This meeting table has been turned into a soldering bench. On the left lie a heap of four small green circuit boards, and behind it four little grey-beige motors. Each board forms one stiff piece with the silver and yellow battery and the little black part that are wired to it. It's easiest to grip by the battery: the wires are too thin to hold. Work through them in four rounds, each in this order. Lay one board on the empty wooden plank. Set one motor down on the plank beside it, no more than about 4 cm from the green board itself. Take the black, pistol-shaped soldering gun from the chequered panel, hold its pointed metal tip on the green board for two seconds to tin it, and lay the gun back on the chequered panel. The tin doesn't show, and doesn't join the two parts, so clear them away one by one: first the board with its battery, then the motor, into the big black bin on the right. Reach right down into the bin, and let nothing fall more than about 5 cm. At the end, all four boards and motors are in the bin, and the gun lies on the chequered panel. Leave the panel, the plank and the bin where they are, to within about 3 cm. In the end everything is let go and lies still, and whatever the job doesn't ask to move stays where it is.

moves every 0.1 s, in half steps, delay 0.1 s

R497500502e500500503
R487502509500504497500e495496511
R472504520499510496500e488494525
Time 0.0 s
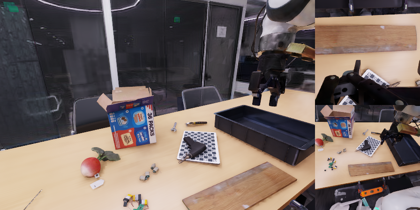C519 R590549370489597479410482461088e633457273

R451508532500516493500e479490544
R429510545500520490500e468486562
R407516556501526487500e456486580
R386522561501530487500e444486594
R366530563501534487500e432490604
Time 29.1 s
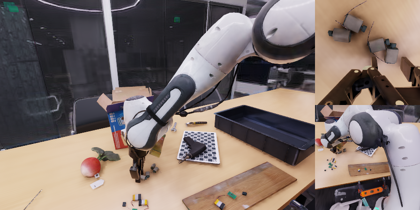C519 R481628382500600499482499402043e567495334

hold
hold
hold
R502500499500502500460
R502500499500502500460
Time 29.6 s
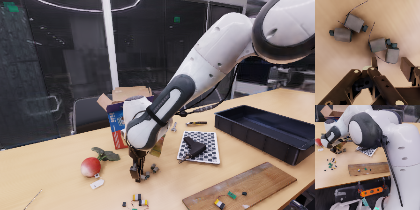C519 R482628382500600500482500402042e567495334

R502500499500502500460
R502500499500502500469
R502500499500500500478
R502500499500500500481
R502500499500500500481
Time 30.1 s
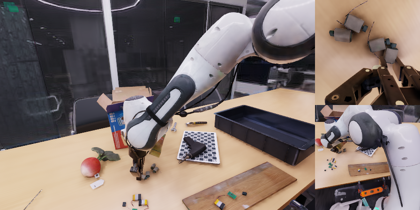C519 R482628382500600500482500402018e567494333

R502500499500500500481
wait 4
R503472498
R503444498
R520428493500510500490
R538418488500520500490
R567428477496534498490
R590438471494546499490
R606452467494550499490
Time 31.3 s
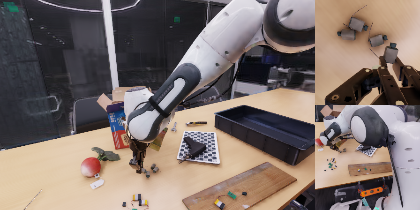C519 R483619383499600502471502404018e570488331

R612460465494552502490
R616468463494548502490
R616472460495546503490
R616474460497544502490
R614476461497542502490
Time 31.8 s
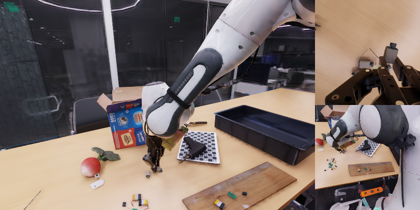C519 R501615380500600501444501417018e578477326

R613478459497544502490
R610478462498548504490
R611478463498550504490
R610478465498552504490
R610478465496548505490
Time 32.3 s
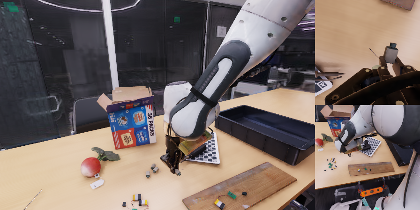C519 R520614375500600501423500436018e586469320

R607478464498546504490
R608480466498542504490
R605482465498540504490
R605484465498542504490
R605488468499544506490
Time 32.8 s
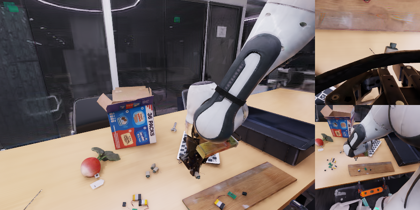C519 R540614371499600500407499462018e595463315

R599494470499550506490
R594498470499552506490
R565496478500540503490
R553504482500536503490
R541508486500534503490
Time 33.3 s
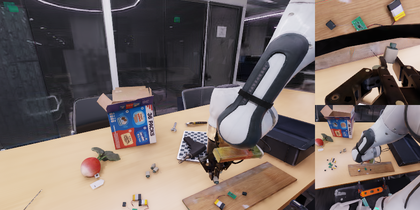C519 R555616367498600500401498487018e600461312

R534510489500528503490
R524516493500518503490
R515520497500510503490
R507522500500506503490
R504524502
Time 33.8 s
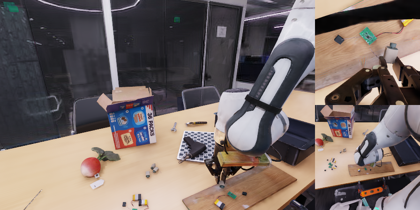C519 R559619365497600501400497500018e600461312

R504524502
R501522502
R500522503
R498520504
R498514504
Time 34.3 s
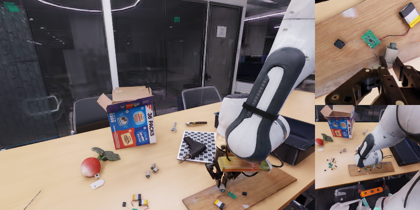C519 R560623365497600501400497502018e597463315

R496508505
R495504506
R495500506
R495500506
R496500508
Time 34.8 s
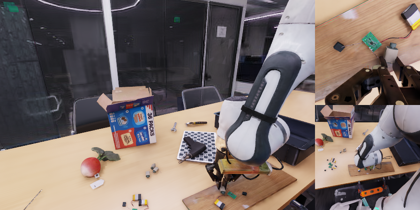C519 R560625364497600501400497502018e596463317

R496500505
hold
hold
hold
hold
